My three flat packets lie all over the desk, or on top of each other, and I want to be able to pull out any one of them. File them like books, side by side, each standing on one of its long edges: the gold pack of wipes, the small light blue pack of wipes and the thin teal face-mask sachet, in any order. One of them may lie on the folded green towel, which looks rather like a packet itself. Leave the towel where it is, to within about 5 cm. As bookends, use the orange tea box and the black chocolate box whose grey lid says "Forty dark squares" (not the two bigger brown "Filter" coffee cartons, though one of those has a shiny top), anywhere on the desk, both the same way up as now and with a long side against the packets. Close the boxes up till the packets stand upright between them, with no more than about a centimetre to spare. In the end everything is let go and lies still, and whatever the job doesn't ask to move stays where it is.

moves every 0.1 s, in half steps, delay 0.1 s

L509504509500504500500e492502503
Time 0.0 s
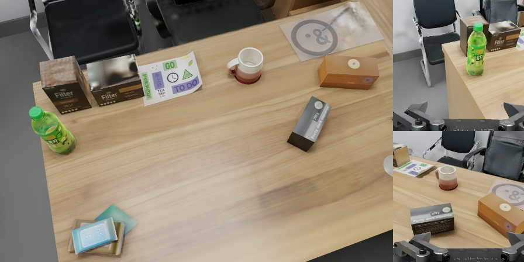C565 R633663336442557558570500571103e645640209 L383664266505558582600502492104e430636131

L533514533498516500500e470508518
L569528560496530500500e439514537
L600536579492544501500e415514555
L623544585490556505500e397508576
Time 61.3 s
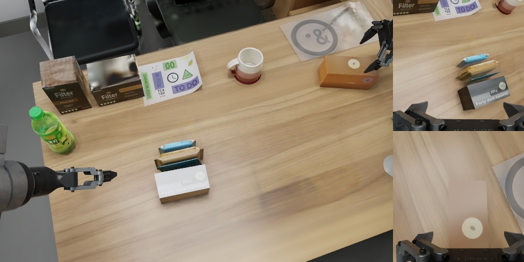C565 R616697397477597505509497600098e608595312 L447665304541584536591462486103e427536213

R492556501
R494550503
R498534504
R498522500
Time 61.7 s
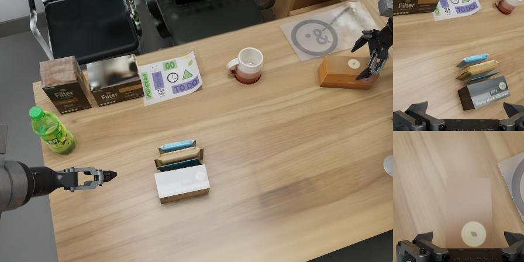C565 R615707398477597504508498600098e606602314 L447665304541584536591462486103e427536213

R498508502502500500460
R498504500500500500460
R498502498500498500460
R502500500500500500477
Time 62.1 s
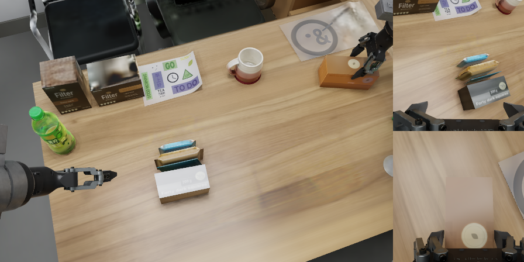C565 R614708398477597504508498600064e605603314 L447665304541584536591462486103e427536213

R500502500500500500486
R500502498500500500487
R500502498500500500487
R500502498500500500487
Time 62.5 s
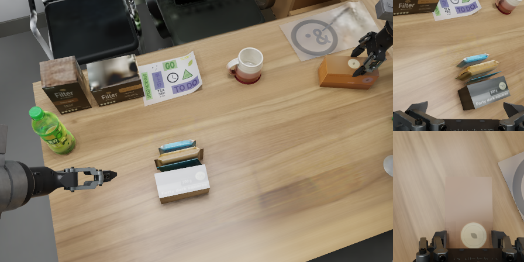C565 R614708398477597504507497600059e605602314 L447665304541584536591462486103e427536213

R500486500
R500470500
R486442497
R472424494
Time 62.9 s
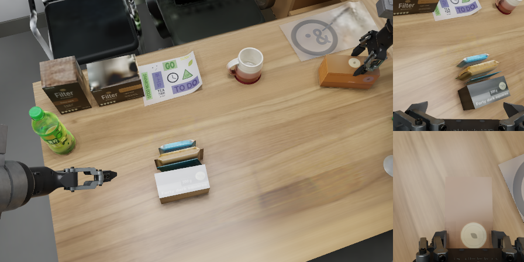C565 R614703397478597504508498600059e605598313 L447665304541584536591462486103e427536213

R449434490500496502490
R439454485
R435466482500494500490
R435466480
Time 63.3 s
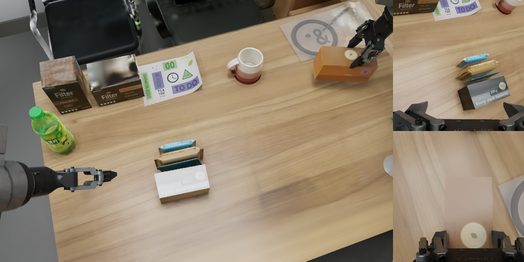C565 R605694395477597504506498600059e605586311 L447665304541584536591462486103e427536213

R433468480500496500490
R431470480500494500490
R455480488
R457480488
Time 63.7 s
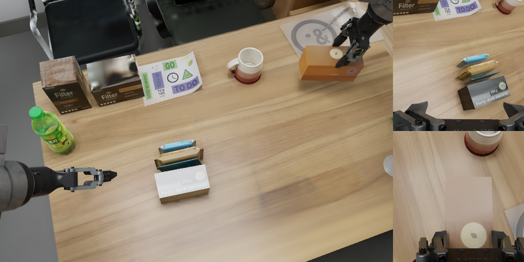C565 R592688392477597503503498600059e603577308 L447665304541584536591462486103e427536213

R447474485500498500490
R431466482500494500490
R455476490
R453484488502496502490
